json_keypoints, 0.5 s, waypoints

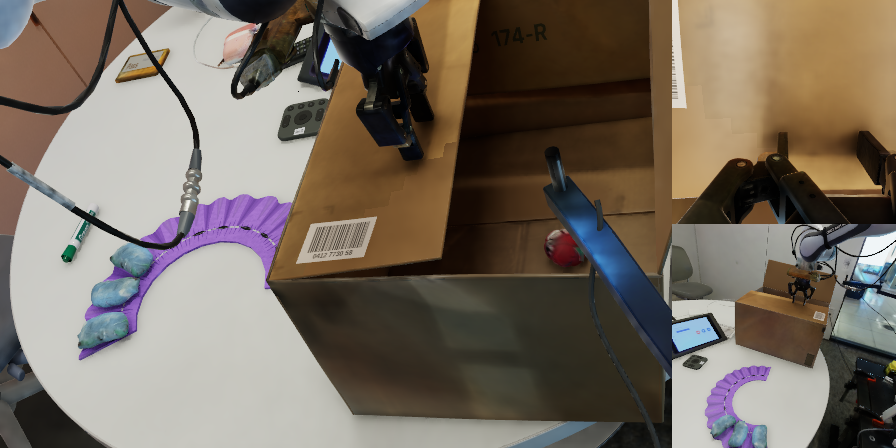R 604 -201 289, -3 -4 -100, 100 6 -3, 55. Camera -4 -561 871, 56 48 -67, 31 -88 -36
{"arm": {"points": [607.5, -196.4, 409.0, 566.9, -202.8, 290.2, 641.9, -198.4, 288.1]}}

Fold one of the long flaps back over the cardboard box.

{"arm": {"points": [608.3, -195.4, 405.5, 570.1, -197.9, 285.8, 644.1, -191.1, 285.2]}}
